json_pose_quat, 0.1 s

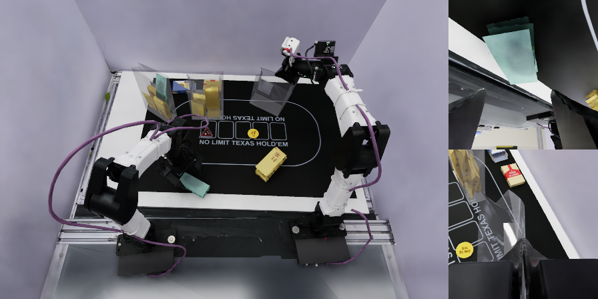R 518 -202 271, 59 69 -42, 80 -53 26, 2. L 206 145 82, -9 -12 -99, 72 -70 2, 86. Camera -147 67 933, 48 -6 -88, -8 -100 2
{"right": {"position": [0.518, -0.202, 0.271], "rotation": [0.152, -0.706, -0.459, -0.518], "gripper": 0.002}, "left": {"position": [0.206, 0.145, 0.082], "rotation": [0.036, 0.918, 0.388, -0.066], "gripper": 0.086}}

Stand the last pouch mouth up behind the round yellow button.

{"right": {"position": [0.526, -0.180, 0.271], "rotation": [0.194, -0.784, -0.384, -0.447], "gripper": 0.000}}
